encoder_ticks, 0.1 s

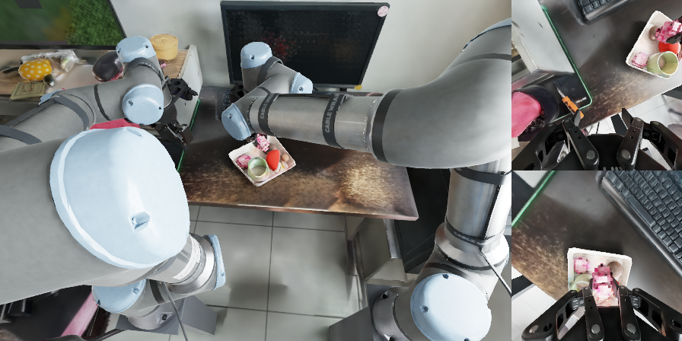R joints -39 -115 -95 -61 90 6, 491 78 99, -1 0 -100, 71 -71 0, 41. L joints -70 -81 -124 -65 90 46, 412 328 158, 0 0 -100, -43 -90 0, 84. Camera -102 11 790, 56 8 -83, 9 -100 -4
1608,745,972,1351,3073,2116,41,1255,1124,635,1313,3071,2567,84

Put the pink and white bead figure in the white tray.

1615,736,990,1343,3073,2130,0,1255,1124,635,1313,3071,2567,84
